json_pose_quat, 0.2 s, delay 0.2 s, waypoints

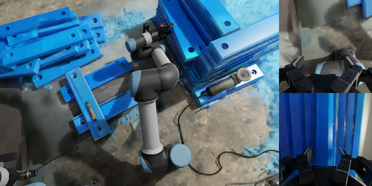R 691 -548 242, 9 -100 -4, 0 -4 100, 56. L 190 393 360, -3 0 -100, -20 -98 1, 85. Camera 66 -71 1209, 30 -13 -94, -39 -92 0
{"right": {"position": [0.691, -0.548, 0.242], "rotation": [0.692, 0.721, 0.031, 0.031], "gripper": 0.056}, "left": {"position": [0.190, 0.393, 0.360], "rotation": [0.001, 0.995, -0.101, -0.014], "gripper": 0.085}}

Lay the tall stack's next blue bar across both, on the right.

{"right": {"position": [0.693, -0.563, 0.243], "rotation": [0.694, 0.719, 0.031, 0.031]}, "left": {"rotation": [0.003, 0.995, -0.104, -0.011]}}
